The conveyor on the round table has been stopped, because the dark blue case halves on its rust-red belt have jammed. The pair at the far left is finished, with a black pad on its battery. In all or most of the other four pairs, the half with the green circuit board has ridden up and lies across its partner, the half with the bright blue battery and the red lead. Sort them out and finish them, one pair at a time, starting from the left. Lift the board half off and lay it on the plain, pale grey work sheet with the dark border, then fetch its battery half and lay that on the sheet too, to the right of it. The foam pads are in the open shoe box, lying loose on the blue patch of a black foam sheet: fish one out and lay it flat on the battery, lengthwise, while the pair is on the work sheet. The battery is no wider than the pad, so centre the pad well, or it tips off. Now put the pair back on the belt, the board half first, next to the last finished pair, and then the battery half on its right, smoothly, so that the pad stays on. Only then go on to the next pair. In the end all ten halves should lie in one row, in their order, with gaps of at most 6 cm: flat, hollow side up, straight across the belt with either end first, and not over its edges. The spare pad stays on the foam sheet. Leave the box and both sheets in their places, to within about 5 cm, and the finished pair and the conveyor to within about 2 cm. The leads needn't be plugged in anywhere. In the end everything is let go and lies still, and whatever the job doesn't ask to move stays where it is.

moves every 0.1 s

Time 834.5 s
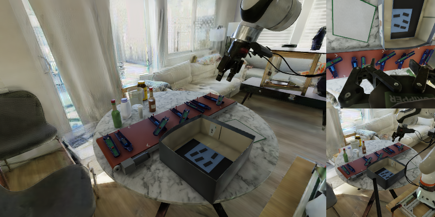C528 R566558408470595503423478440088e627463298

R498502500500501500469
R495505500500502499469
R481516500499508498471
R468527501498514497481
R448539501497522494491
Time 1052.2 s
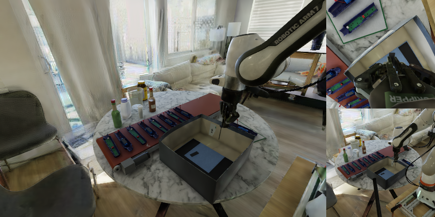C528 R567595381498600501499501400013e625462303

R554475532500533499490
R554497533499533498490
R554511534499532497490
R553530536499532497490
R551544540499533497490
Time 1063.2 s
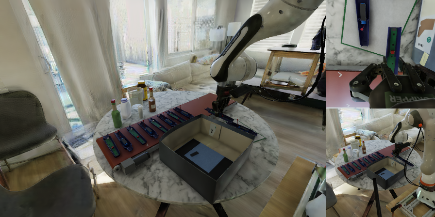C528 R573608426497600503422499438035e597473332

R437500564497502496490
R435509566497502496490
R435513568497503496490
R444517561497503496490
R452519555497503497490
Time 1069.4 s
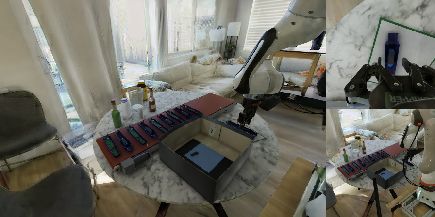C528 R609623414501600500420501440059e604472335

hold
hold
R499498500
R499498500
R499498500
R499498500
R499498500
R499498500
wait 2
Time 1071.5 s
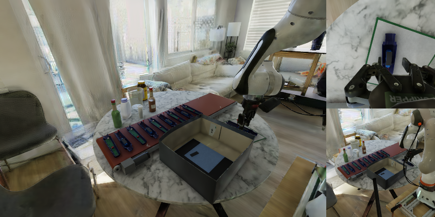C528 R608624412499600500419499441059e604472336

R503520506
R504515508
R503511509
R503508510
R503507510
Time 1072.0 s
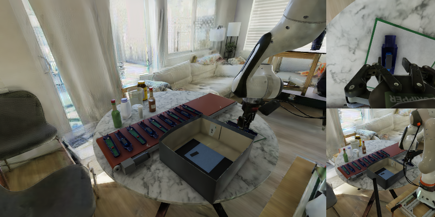C528 R608627412499600499420499441059e603474338

R503506510501499499460
R502506508501499499460
R502505506501499499460
R501503503500499499460
R499497502500500499463
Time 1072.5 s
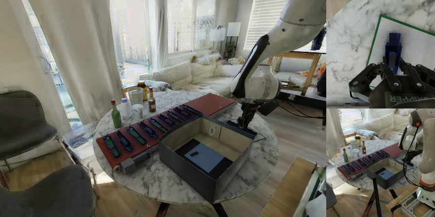C528 R608628414500600501420500440037e602475339

R498492502500500499463
R491475508500500500463
R484458513
R470449523
R459444530
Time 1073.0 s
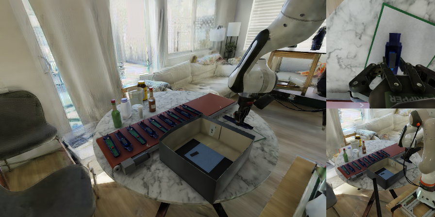C528 R603620422500600503421501438037e602474338

R450457537
R447472543497502499490
R446487547497502498490
R445498552497502496490
R444505555497503496490
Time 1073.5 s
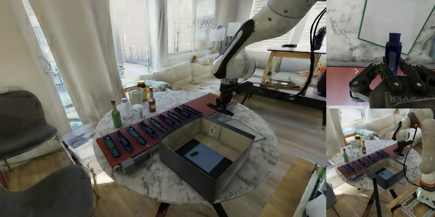C528 R582611439498600503422500437037e596478341

R442507557497503497490
R445507556497503497490
R449505554497503498490
R459503545497503498490
R469500537498504498490
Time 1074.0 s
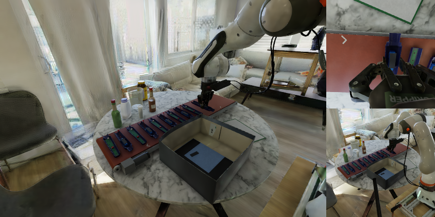C528 R562614458499600502423500437037e586492353

R481498525498504498490
R490495515498504498490
R496497507498504499490
R499500503498504499490
R500501500498504499490
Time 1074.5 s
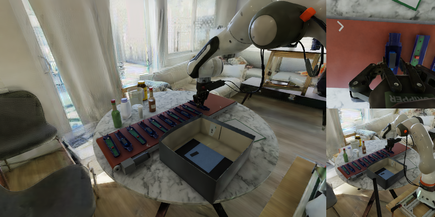C528 R559617463499600502422501437037e583499357

R501501498498503499490
R500500498498503499490
R500498499498503499490
R500496499499503499490
R500496499499503499490
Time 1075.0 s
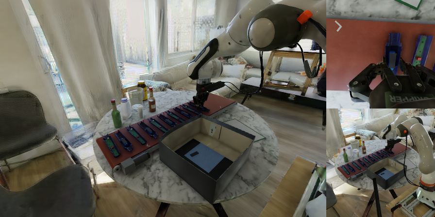C528 R559618463499600502422501437037e583500358

R500496498499503499490
R500496498499503499490
R500496498499503499490
R500496498499503499490
R500496498
R501496499
R501496499
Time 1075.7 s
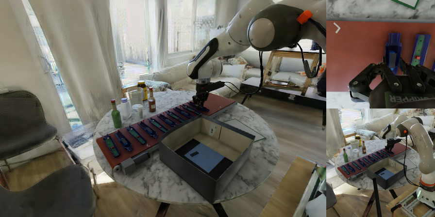C528 R558618463499600501421500439037e583500358

R502497500
R503498500
R503498500
R503499500
R503499500
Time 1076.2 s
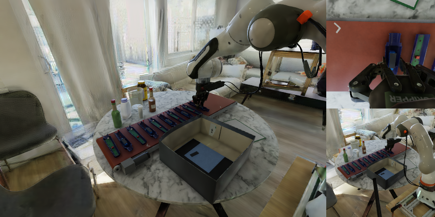C528 R558618463500600501421500439037e583500358

R502499499
R502499499
R501499499
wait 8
R500501499
R500503499
R501503499500500500522
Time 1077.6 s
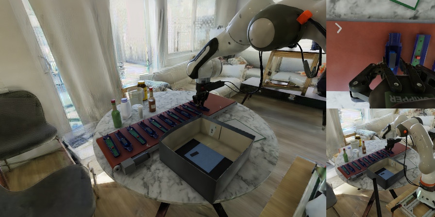C528 R559618463500600501421501439037e583500358

R501504499500500500522
R501500499500500500522
R501497499500500500515
R501481498500500500506
R501466498
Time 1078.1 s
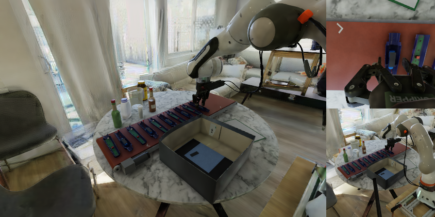C528 R559616463501600501421501439058e584499357

R503450495
R504440492
R505440490
R506444487
R505461488
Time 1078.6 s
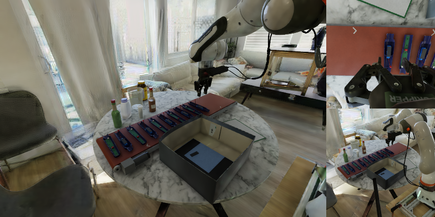C528 R560594462501600501421501439058e587490351

R504477489
R502492492
R501502495
R500505496
R500505498
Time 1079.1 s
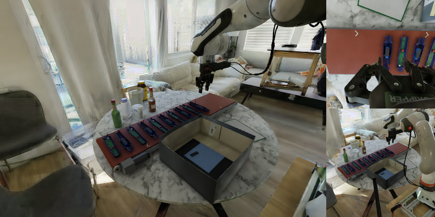C528 R561589460500600500421500439058e589486349

R499503499
R499502500
R499502500
hold
hold
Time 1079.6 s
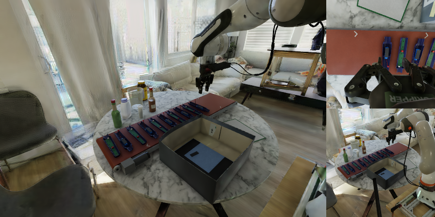C528 R561590459501600500421500439058e589486348

hold
R500500502
R500500502
hold
hold
hold
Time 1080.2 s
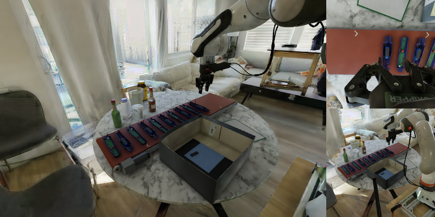C528 R561590460500600501421501439058e589486348

hold
hold
hold
hold
hold
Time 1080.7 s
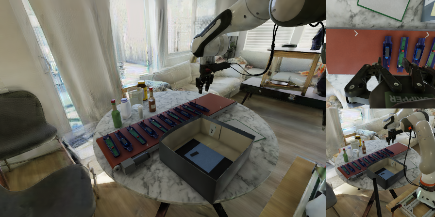C528 R561590460500600501421501439058e589486348

hold
hold
hold
hold
hold
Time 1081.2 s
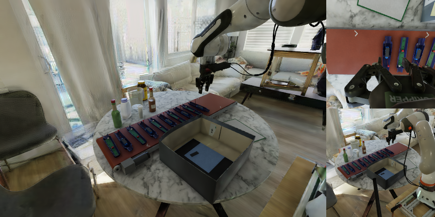C528 R561590460500600501421501439058e589486348

hold
hold
hold
hold
hold
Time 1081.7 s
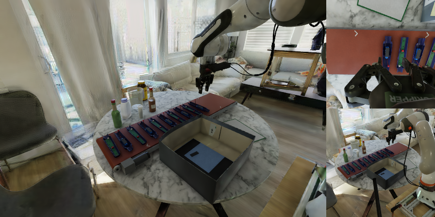C528 R561590460500600501421501439058e589486348

done
